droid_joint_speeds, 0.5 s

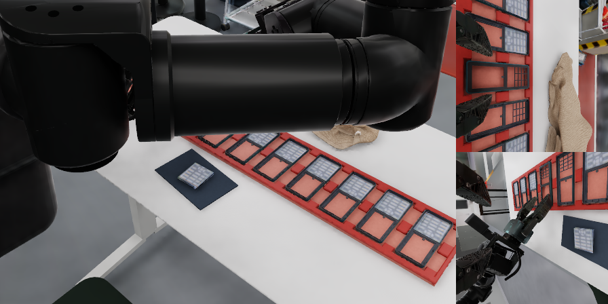R joints -91 -42 105 -98 112 -16 -44, 406 44 216, -21 79 -57, -98 -14 17, 72. L joints -12 36 -39 -114 69 33 59, 464 139 24, 70 1 -71, 1 -100 0, 66. Camera -182 -559 763, 55 49 -67, 67 -75 0

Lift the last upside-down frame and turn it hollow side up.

[0.00, 0.00, 0.00, 0.00, 0.00, 0.00, 0.00, 0.25, 0.01, -0.02, -0.03, 0.06, -0.06, -0.04, -0.04, 0.30]
